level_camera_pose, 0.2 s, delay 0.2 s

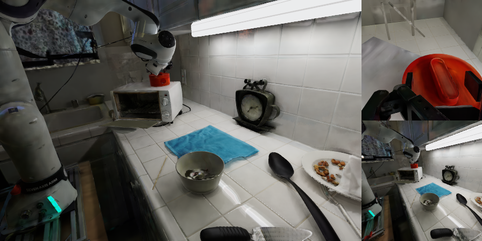R -141 118 1038, -26 44 86, 96 0 30, 72. Camera 395, -3 38 92, 100 8 0
R465530510474544586596500530072

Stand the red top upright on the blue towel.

R465530512473544586595499530072
